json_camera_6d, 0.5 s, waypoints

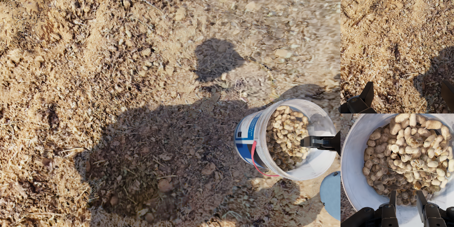R 405 88 614, -13 14 98, 98 13 11, 29. L -382 137 342, -12 -34 93, 99 -1 12, 88. Camera 868, 14 -13 -98
{"right": {"position": [0.405, 0.088, 0.614], "rotation": [0.111, -0.982, 0.151, 0.985, 0.129, 0.115], "gripper": 0.029}, "left": {"position": [-0.382, 0.137, 0.342], "rotation": [0.028, -0.941, -0.336, 0.992, -0.014, 0.123], "gripper": 0.088}}

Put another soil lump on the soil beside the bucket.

{"right": {"position": [0.425, 0.139, 0.706], "rotation": [0.111, -0.982, 0.155, 0.985, 0.129, 0.114], "gripper": 0.028}, "left": {"position": [-0.382, 0.137, 0.342], "rotation": [0.028, -0.942, -0.336, 0.992, -0.014, 0.123], "gripper": 0.088}}
